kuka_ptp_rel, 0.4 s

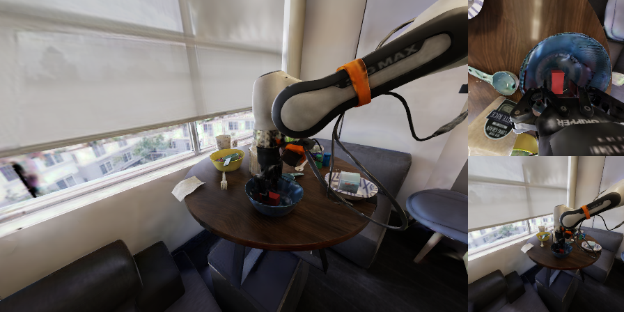R joints 22 19 -5 -99 0 116 11, 609 190 36, -2 -1 -100, -13 99 -1, 59. Camera 372 550 348, 69 -62 -38, -69 -72 -7

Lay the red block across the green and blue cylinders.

PTP_REL {A1 0.03, A2 0.29, A3 -0.02, A4 -0.34, A5 -0.05, A6 0.56, A7 0.21}
GRIP(58.2)
